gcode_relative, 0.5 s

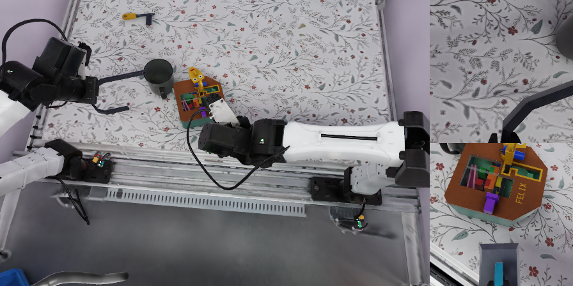R 116 -23 149, 54 31 -78, 55 -83 5, 6. L 194 337 163, 46 -2 -89, -5 -100 -1, 8. Camera -154 -21 854, 31 2 -95, 8 -100 1

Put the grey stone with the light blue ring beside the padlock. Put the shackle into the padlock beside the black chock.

T1 G91 G1 X-7.2 Y67.9 Z-2.4 A0.7 B-1.4 C2.2 S0.0
T2 G91 G1 X-19.4 Y5.6 Z-34.2 A-0.1 B0.1 C0.2 S0.0
